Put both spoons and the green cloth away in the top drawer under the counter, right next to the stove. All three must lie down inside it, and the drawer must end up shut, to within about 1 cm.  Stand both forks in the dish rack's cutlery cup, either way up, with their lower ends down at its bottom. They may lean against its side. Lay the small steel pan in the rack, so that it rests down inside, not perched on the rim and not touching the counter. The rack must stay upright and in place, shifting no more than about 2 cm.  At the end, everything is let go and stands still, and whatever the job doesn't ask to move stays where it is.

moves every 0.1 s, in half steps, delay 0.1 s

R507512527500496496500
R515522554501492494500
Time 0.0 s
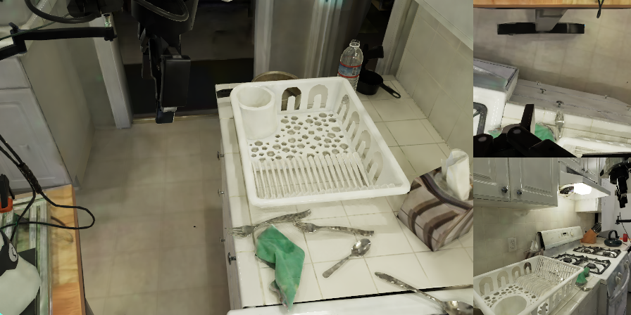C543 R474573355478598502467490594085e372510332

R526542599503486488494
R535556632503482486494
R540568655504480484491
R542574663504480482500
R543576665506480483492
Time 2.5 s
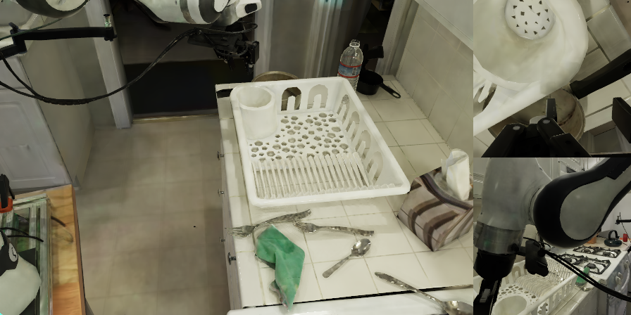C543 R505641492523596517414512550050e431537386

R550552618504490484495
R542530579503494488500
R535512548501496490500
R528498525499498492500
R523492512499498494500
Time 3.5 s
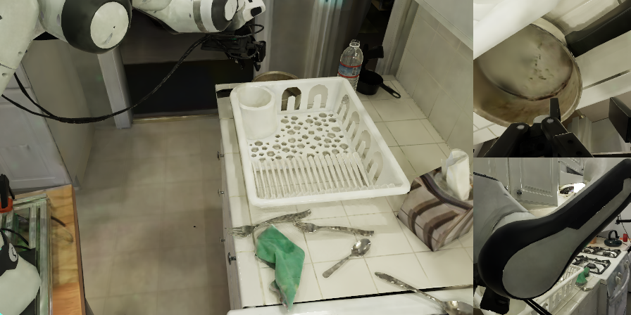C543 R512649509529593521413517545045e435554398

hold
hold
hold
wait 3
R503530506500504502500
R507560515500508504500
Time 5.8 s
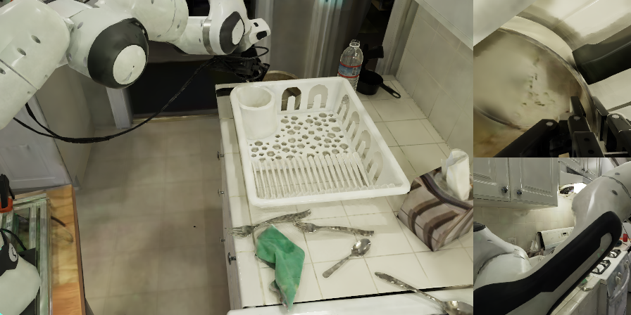C543 R517667513529594519414518547009e438574404

R496504500
R496504500
R496504500
R498504498
R498504498
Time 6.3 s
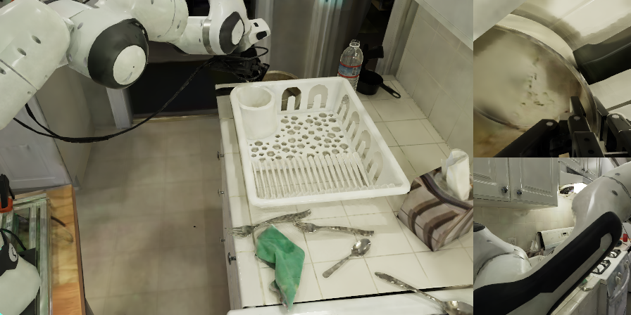C543 R517667513529594519414517548009e437574404

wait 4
R495488526
R491472553
R489444569506496501491
R492416578512492497491
R500376558522486496492
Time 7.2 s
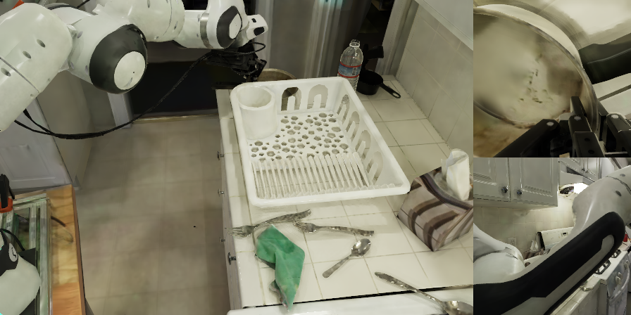C543 R514665518528594518415516550008e436577406

R510342535528480497492
R517314510535474496492
R513298487537470496492
R511322451529468495492
R504354422521466494492
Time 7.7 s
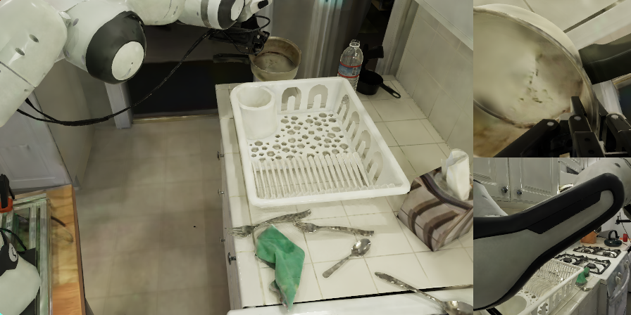C543 R516642527525589538411506546008e438568402

R506406382509464491492
R513446353501462488492
R520478325493460485492
R525490312490458483492
R524496303488458483492
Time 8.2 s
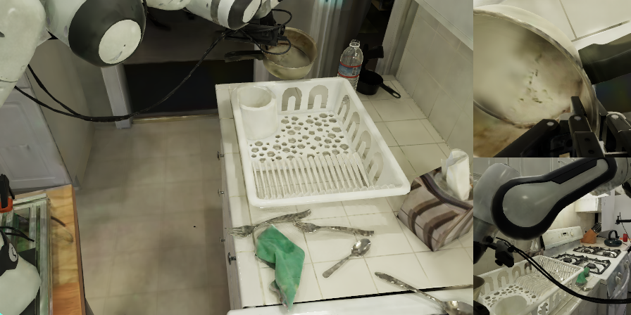C543 R523631507519587547405504530008e444549384

R527504298488460483492
R526502304490460483492
R526498310490460481492
R521504337490460481492
R518512361488460481492
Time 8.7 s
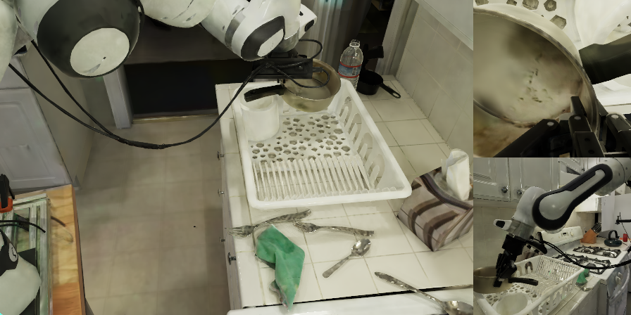C543 R532638472512590543401509510008e449540365

R511536409488462483492
R507558448486462484492
R506574483484464484492
R512586503483466486492
R517574512487472487492
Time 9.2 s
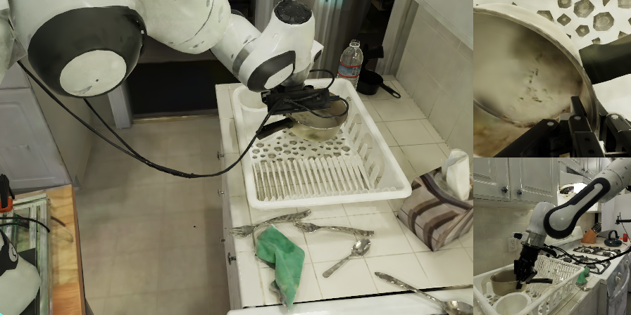C543 R533652455508593537401512493008e452542358

R524556519491478487492
R529532515495482485492
R531518511499486486491
R525512507499488488491
R522510504499490490491
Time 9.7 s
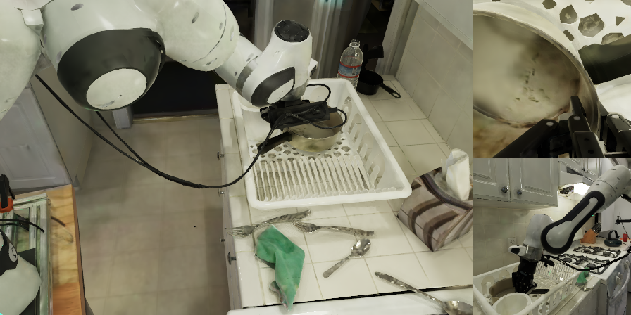C543 R534663456507594533402512485009e456548362

R518508504499490490527
R516506504501490490527
R516506504501490490527
R519498506501490488518
R519486508501492488509
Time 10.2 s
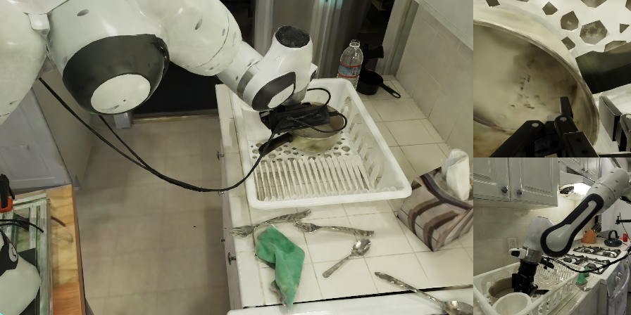C543 R534666456507594533402512484032e457550362

R513484507501494492500
R508486505501496494500
R502492502
R498496498
R496498496
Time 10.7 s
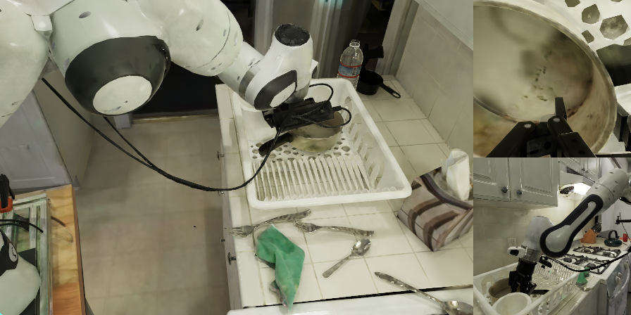C543 R537665457510594534403517480036e457551362

R497498494
R497498494
R496498496
R496498496
R494498495
R494498495
R494498495
R496498496
R496498498
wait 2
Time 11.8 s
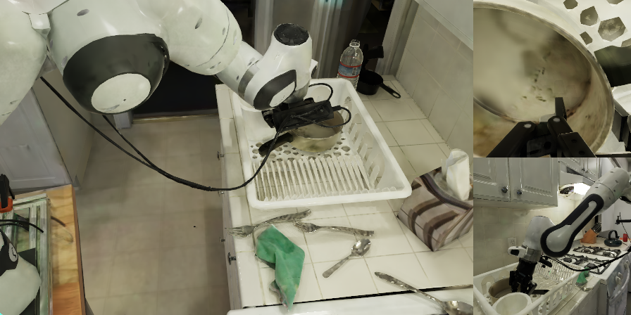C543 R536664457510594533404517480036e456550362

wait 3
R497472490
R494442479
R488398463
R477362451500504502500
R446364438496512502500
